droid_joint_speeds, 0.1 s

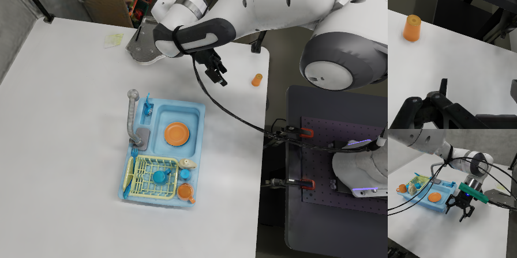R joints -20 61 -10 -68 -1 81 -40, 460 -272 152, -71 22 -67, -6 93 37, 80. Camera 513 174 829, 5 -31 -95, -99 -15 0

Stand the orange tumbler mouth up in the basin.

[0.00, 0.14, -0.11, 0.00, -0.14, 0.03, 0.11, 0.09]
